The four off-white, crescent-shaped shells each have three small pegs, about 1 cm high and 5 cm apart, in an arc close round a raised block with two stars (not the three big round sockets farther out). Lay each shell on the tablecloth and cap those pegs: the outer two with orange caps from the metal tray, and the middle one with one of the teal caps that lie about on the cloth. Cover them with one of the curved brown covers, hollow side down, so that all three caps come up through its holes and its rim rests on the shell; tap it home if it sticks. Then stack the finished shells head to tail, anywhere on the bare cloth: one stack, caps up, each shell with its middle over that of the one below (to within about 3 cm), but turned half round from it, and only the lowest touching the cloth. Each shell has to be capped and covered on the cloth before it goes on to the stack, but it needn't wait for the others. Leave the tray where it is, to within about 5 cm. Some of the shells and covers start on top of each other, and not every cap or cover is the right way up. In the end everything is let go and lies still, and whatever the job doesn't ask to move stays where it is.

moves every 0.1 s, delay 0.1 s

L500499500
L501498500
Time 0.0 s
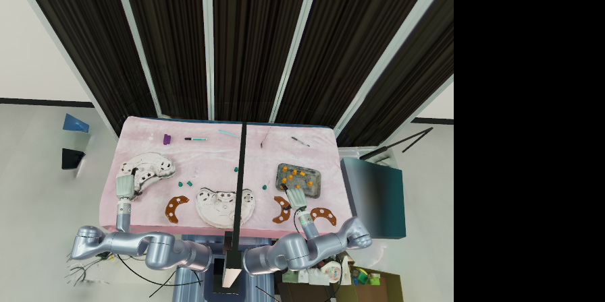C560 R582806364439574527481453586105e629734301 L404792373527578556482447583103e394726291

L507499500499501500487
L513502500497502501487
L523507501495503501495
L530510501494503501500
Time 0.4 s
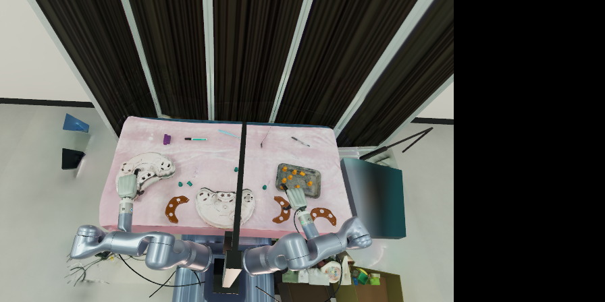C560 R582806364439574527481453586105e629734301 L408793373527580554484449584092e394726292

L534510501494504501500
L535511501494504501500
L534512501494504501500
L534512501493504500500
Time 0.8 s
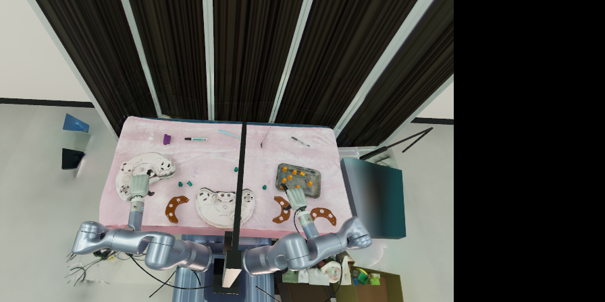C560 R582806364439574527481453586105e629734301 L421796373527585545490456589092e395727295

L534511501493504500500
L535511501494504501500
L535511501494504501500
L535510501494504500500
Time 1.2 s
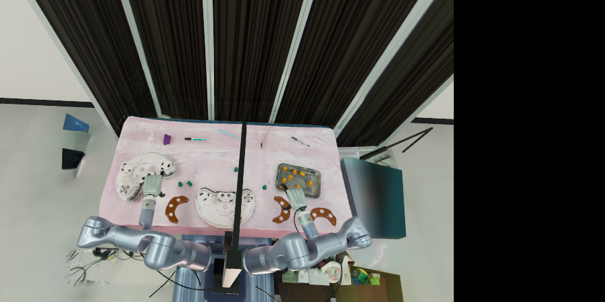C560 R582806364439574527481453586105e629734301 L434801373526590536497464593092e397730301

L534510502494504500500
L534510502494504500500
R500499500 L535510501493504501500
R500498500 L535510501493504501500
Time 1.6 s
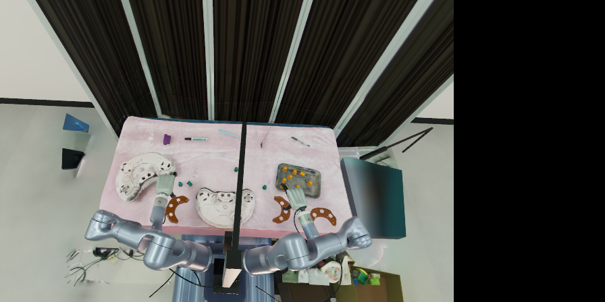C560 R582806364439574527481453586105e629734301 L448806373526593526503473596092e400735308

R500498501 L535510501494504500500
R501499502499499499500 L534510501494504500500
R504508510495497496460 L535510501494504501500
R507515519492495493460 L535510501494504501500
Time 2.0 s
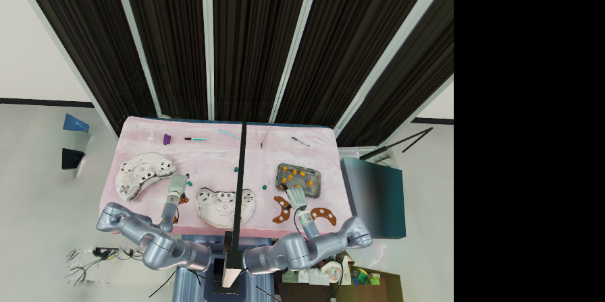C560 R582806365439575525480455587093e629732302 L462810373525596516509482598091e406740317

R509519523491494491460 L535510501494504501500
R510519524490493490473 L534510501494503501500
R510520524490493490492 L534510501494503501500
R510520524490493490500 L534510501493504501500
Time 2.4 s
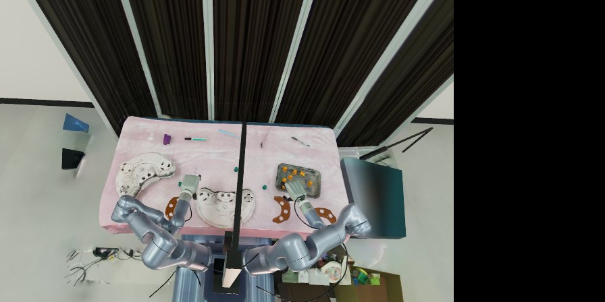C560 R586814373446584509468470590036e626725311 L475814374523597506515490598091e415745326

R510521524490493490500 L534510501493504501500
R510520524490493489500 L535511501494504501500
R510520524490493489500 L535511500494504501500
R508521523490492490500 L535510500494504502500
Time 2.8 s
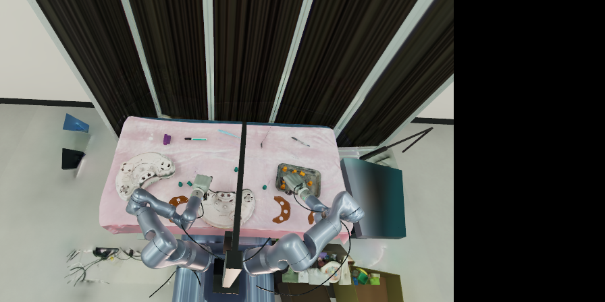C560 R590822383458590491457489589036e619721321 L489818374521598496520500598091e426747334

R509521523490492490500 L534510500494504502500
R508520520492493490500 L532509500494504501500
R506514514495494493500 L521506500496503500500
R503512506497496496500 L517505499497502500500
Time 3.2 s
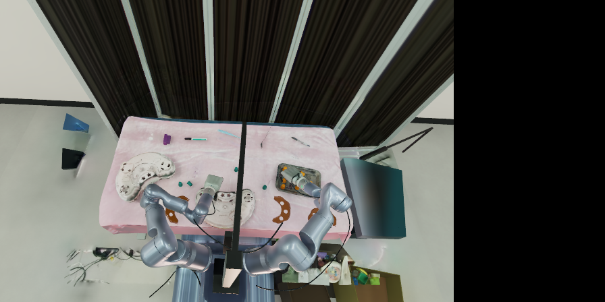C560 R593830391469592475449506586036e612723330 L501822374518598487525508596091e436748339

R502512503499497497500 L516507499497502501500
R500511502498499498500 L517506499497502500500
R501509502 L513505500497502500500
R501507502 L510504500
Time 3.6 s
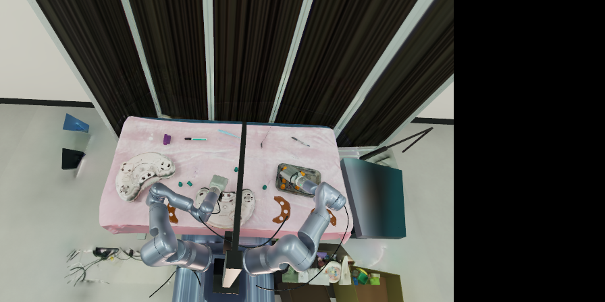C560 R594834393473592472447510584036e609726332 L507825374517597483527512595091e441748341

R501504500 L506504499
R501502499 L504506499
L502507500
L502508499499501501500
